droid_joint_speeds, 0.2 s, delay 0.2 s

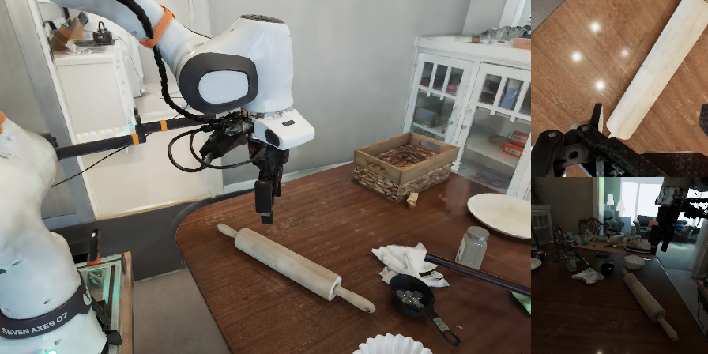R joints -3 -21 6 -153 7 137 28, 407 27 204, 5 4 -100, 50 87 6, 89. Camera 223 -483 573, 28 83 -48, 95 -32 -1

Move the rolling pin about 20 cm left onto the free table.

[-0.08, 0.43, 0.16, 0.12, -0.17, 0.25, 0.68, 0.00]
